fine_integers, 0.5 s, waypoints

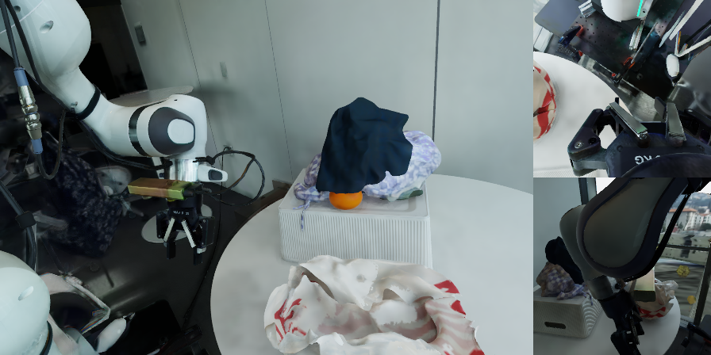R 257 210 163, -34 -21 -92, -57 82 2, 70. Camera 192 -399 571, 40 82 -40, 85 -50 -17
25664,20980,16251,8267,-26096,1414,6997

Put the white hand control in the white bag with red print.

15980,34943,11375,8278,-22439,3485,7025
